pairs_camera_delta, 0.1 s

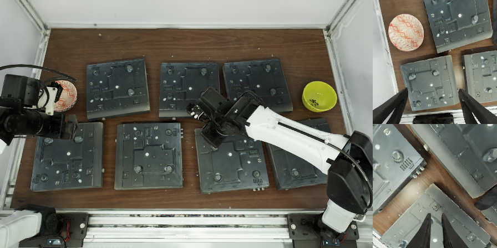R 76 29 831, -20 21 96, 64 -71 29, 17. L -356 3 747, 4 4 100, 99 13 -5, 87. Camera 861, 0 -36 -93

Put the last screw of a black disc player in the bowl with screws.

R: position x=+2 y=+6 z=+10 rotation rx=-0.3 ry=+1.0 rz=-0.8 grip=+1 | L: position x=+0 y=+0 z=+0 rotation rx=+0.0 ry=-0.1 rz=+0.0 grip=+1
